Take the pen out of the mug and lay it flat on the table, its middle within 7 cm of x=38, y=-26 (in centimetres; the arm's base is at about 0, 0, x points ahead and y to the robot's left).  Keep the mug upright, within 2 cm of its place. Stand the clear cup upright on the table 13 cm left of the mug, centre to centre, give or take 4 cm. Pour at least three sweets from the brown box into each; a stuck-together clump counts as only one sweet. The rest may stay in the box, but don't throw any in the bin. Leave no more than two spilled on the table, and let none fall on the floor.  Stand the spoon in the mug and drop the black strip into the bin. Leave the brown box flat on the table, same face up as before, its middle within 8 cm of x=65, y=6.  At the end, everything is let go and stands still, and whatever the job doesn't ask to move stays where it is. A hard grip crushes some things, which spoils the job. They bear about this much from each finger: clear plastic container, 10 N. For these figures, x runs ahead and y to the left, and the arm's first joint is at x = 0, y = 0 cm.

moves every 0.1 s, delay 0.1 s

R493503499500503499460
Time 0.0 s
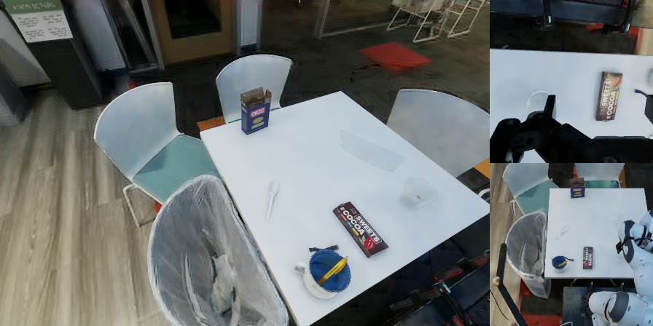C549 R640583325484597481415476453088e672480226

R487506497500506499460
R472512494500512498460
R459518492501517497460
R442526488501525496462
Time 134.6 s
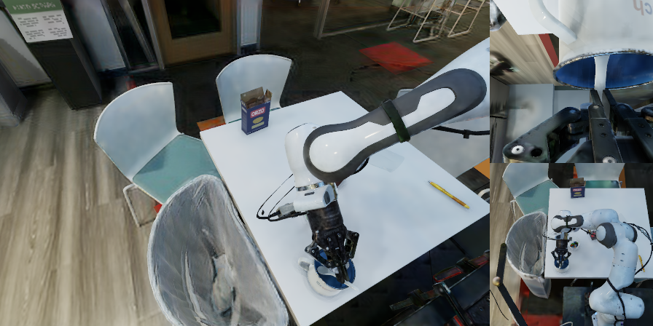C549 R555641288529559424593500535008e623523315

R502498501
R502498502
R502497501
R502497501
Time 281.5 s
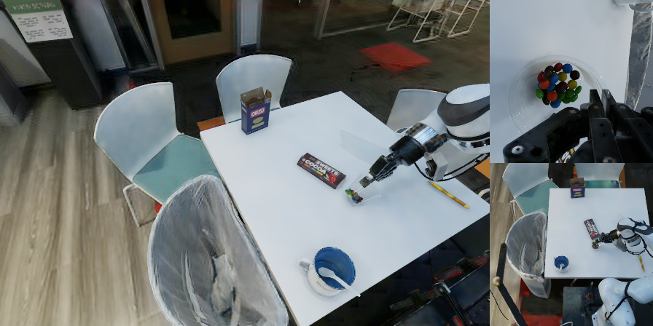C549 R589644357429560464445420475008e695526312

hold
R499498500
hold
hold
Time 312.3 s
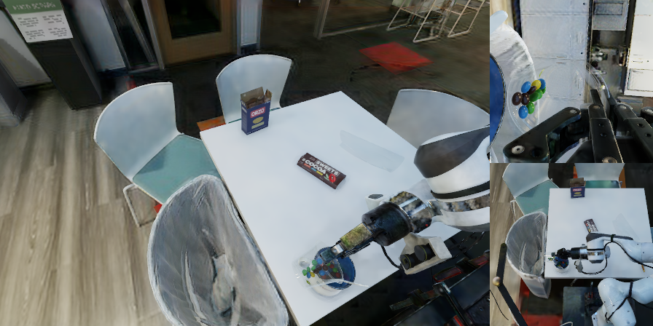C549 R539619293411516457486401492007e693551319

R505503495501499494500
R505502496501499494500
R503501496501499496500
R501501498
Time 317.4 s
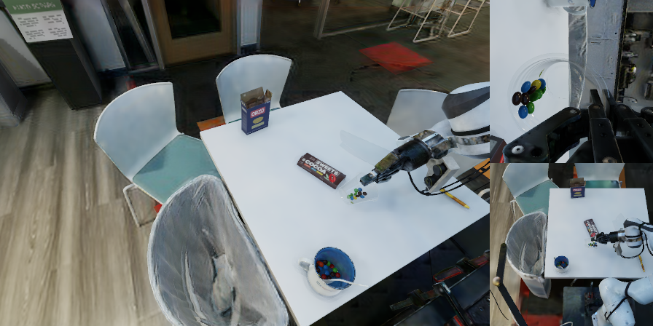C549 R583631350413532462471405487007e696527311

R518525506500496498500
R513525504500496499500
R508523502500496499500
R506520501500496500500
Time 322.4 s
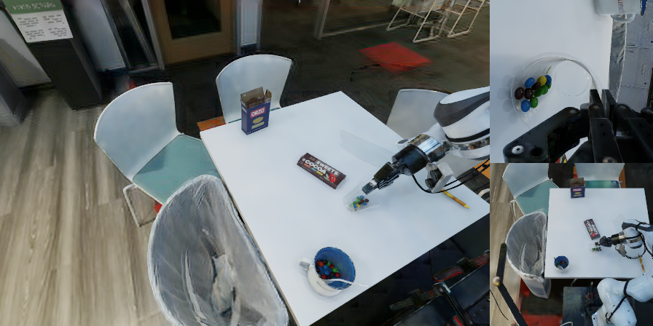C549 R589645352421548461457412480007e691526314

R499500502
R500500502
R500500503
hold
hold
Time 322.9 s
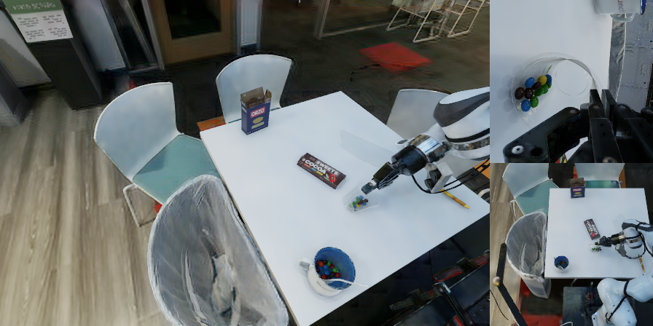C549 R589645352421547461457412480007e691526314

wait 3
R497500497502500497500
R494500496503500494500
R492500495505500491500
R492500492505500489500
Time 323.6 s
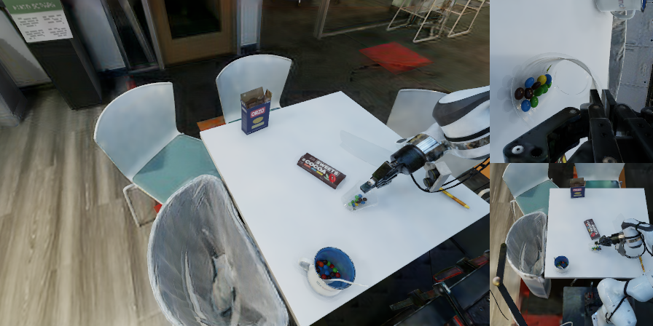C549 R588645353421548462457412479007e690526314

R494500489505500487500
R497499489505500485500
R501498490504500487500
R502498490504500487500
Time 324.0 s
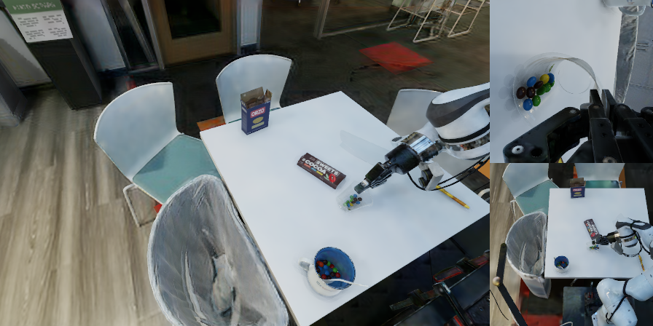C549 R583645352425555464451416475007e687523315

R503498490505500487500
R504498491504501488500
R505498492503501490500
R507498493502501492500
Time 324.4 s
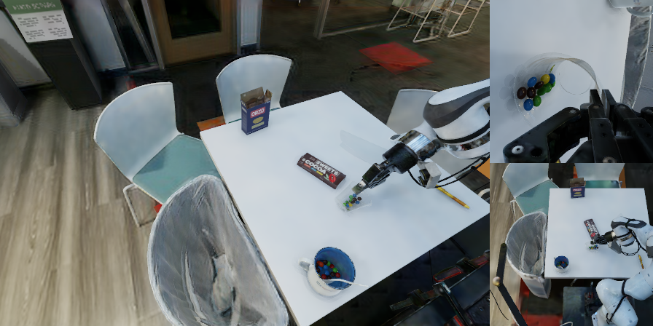C549 R581645351429562466445421472007e683518314

R509499495501501494500
R509500495501501495500
R509500495501501495500
R508500495501501495500
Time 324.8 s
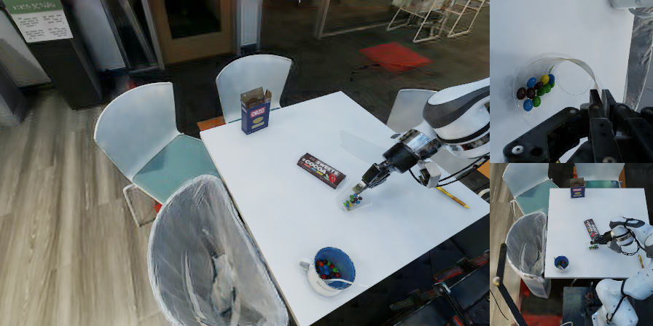C549 R582645351431564466443423471007e681516313

R507500496501500496500
R504500498
R502500500
hold
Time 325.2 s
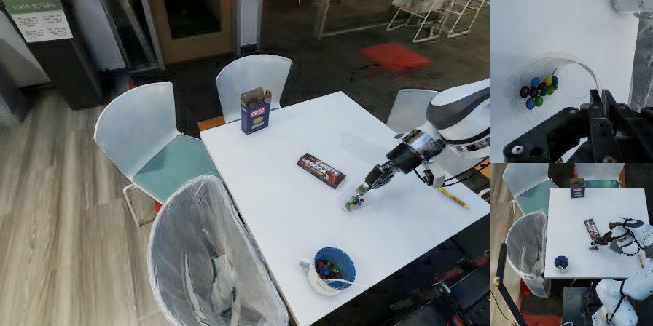C549 R584644349433567467440425471007e680514312

R498502501
R498502501
R498502501
R498501502
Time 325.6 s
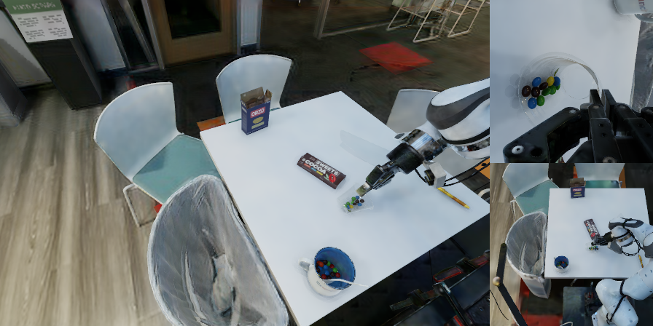C549 R584645349434567467440426471007e680513312

R498500502
R498500502
R498500502
R498500502
R498500502
R498500502
R498500502
R498501501
R498501500
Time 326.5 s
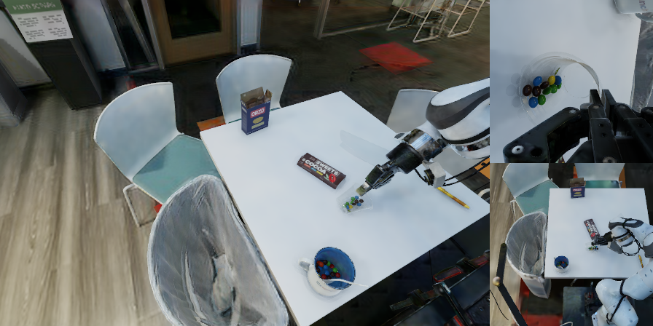C549 R584645350434567467440426471007e680513312

hold
hold
hold
hold
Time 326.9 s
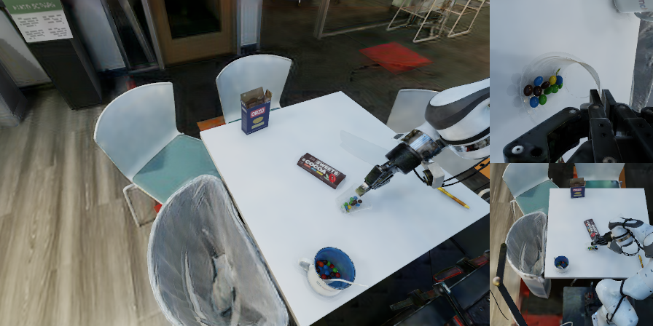C549 R583645350433566467440425471007e680514313

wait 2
R498499499501500499500
R496499498502500497500
R494499497502500495500
R493499495503500494500
R494498494503500493500
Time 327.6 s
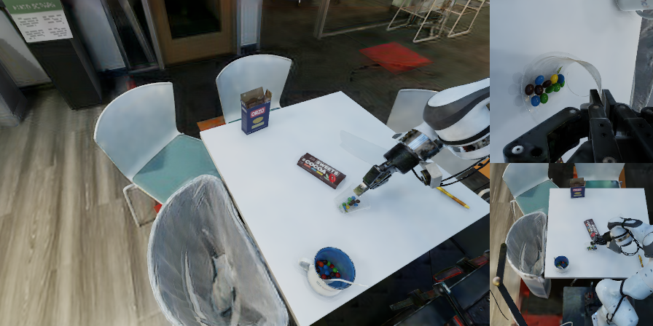C549 R581645350434568468440426470007e678514313

R497498493503500492500
R499498491503500491500
R500498490503501490500
R501498490503501490500
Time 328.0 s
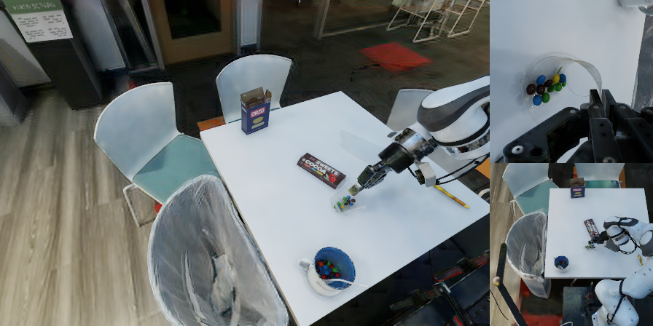C549 R578645350436571470437430468008e675512313

R502498489503501489500
R504498490502500491500
R507499491501500493500
R510499493501500494500
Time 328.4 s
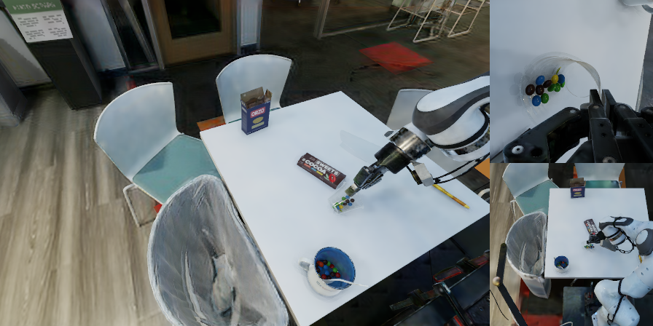C549 R576644349440574471434433466008e671510312

R512500495501501495500
R512500495501501495500
R511500495500501495500
R510499495500500496500
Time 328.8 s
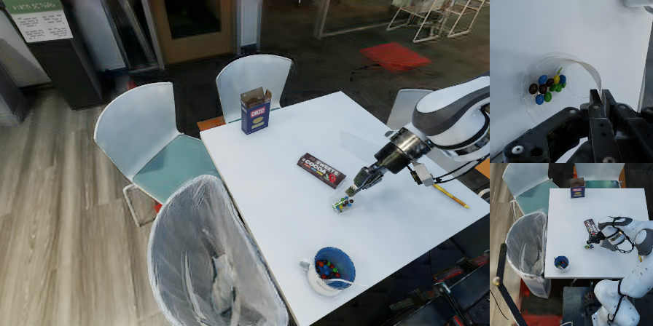C549 R577644348441576472432435466008e670508312

R507499496500500497500
R504500497
hold
hold
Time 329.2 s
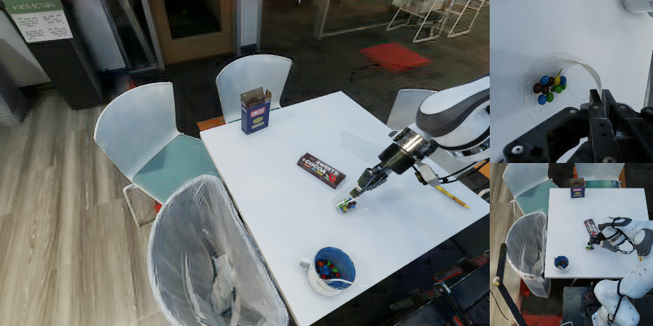C549 R579644347443577472430437466008e669506310

R498501501
R498501502
R498501502
R498500502
R498500502
R498500502
R498500502
R498500502
R498500502
R498500502
R498501501
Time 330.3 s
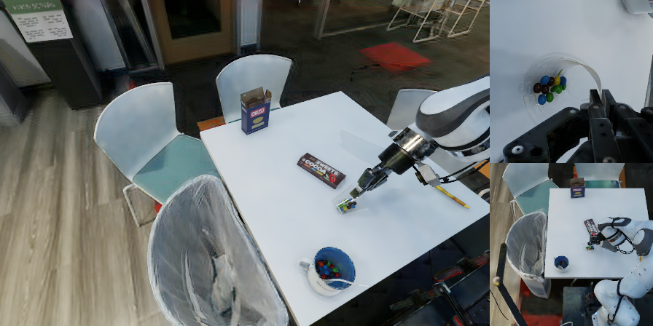C549 R579644347444578472430437466008e669506310

R498501500
R498501500
hold
hold
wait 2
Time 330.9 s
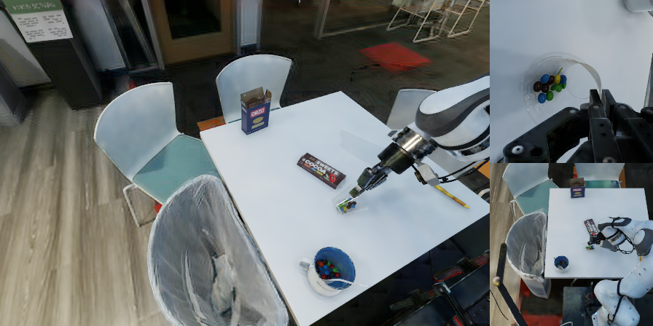C549 R579644348443577472430437466008e669506310

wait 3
R498500498501500498500
R497500497502500496500
R495500497503500495500
R495499497504500493500
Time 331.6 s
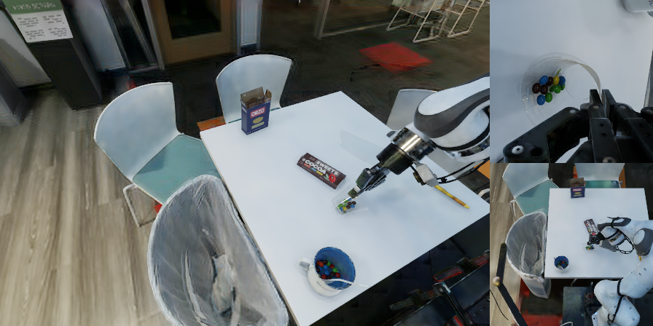C549 R577644347444578472430437466007e668507311

R498499497505500492500
R501498497505500491500
R503496497505500490500
R505495497505500490500
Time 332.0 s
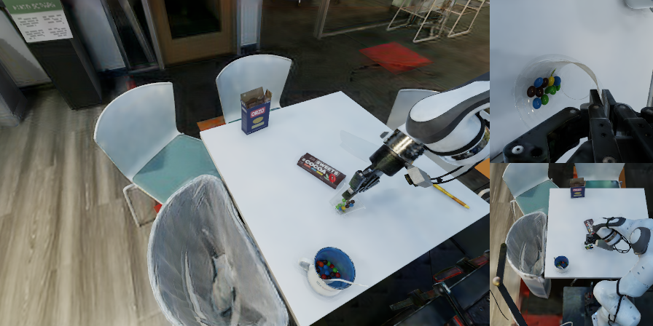C549 R573645346447580473428440465007e664506311

R506494497506500490500
R507494496506500490500
R507494496506500490500
R508494496506500489500
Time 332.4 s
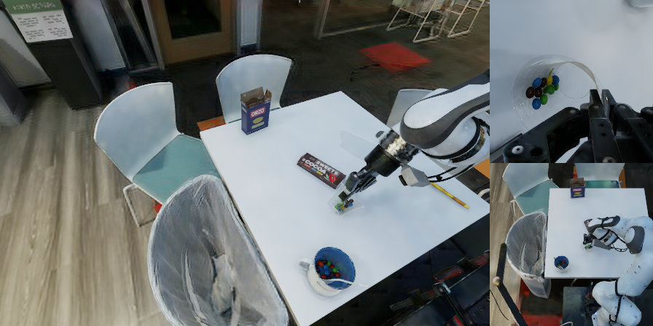C549 R571645345452585476424447463007e658504310

R507494496506500489500
R507494496506500490500
R508493497505501492500
R511493498504501494500
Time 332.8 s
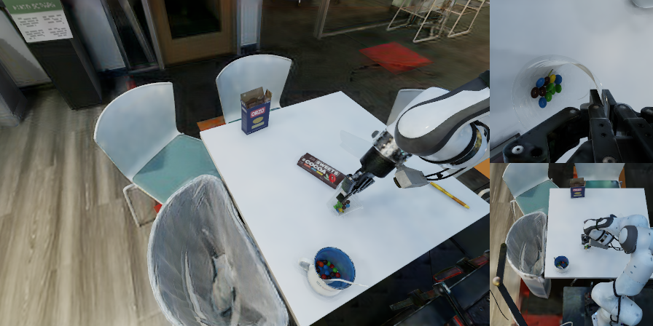C549 R569646344458588478421453461007e652501308

R513493499504501495500
R514494500503501496500
R514495500503500497500
R513495500503500497500
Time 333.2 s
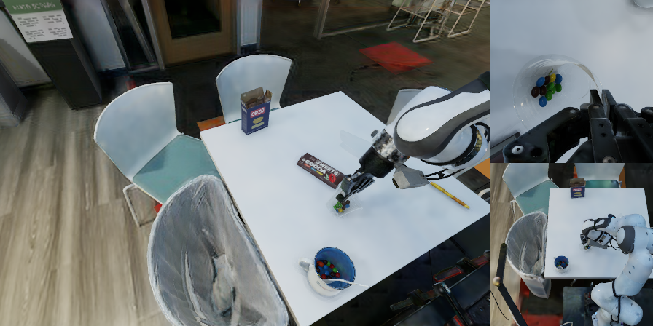C549 R569645344460589479420455461007e651500306

R510495499502500497500
R507495499
R503496499
R501498499
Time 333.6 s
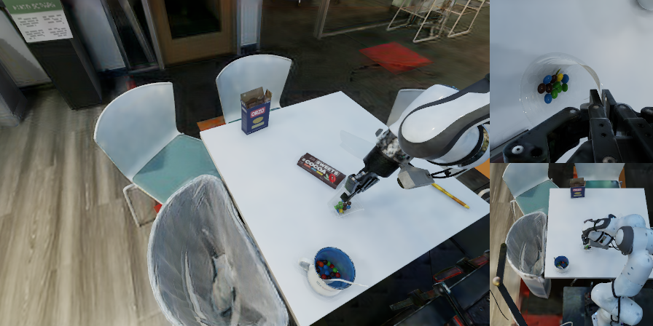C549 R572644344462591481419458460007e650498304

hold
R499502499
R498502500
R498502500
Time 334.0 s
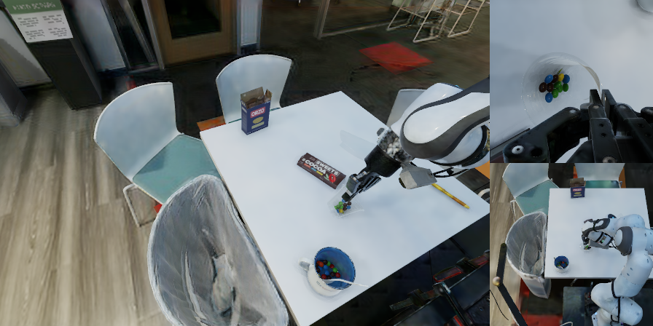C549 R572644344463591481418458460007e650497303

R497502500
R497502500
R497502500
R497501500
R498501500
R498501501
R498501501
R498501501
R498500501
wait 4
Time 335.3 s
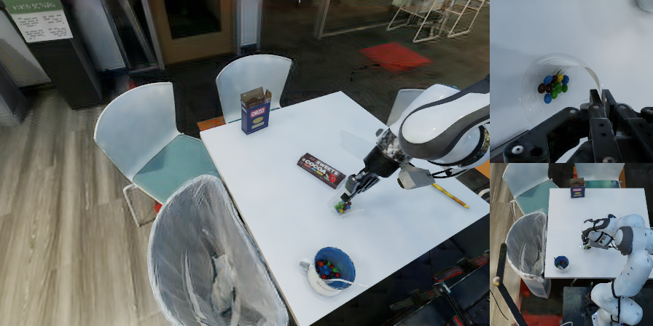C549 R572644344462591481418458461007e649498304

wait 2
R498499500502500498500
R496499498503500495500
R494500497505500492500
R494499497506500490500
R495497498508499489500
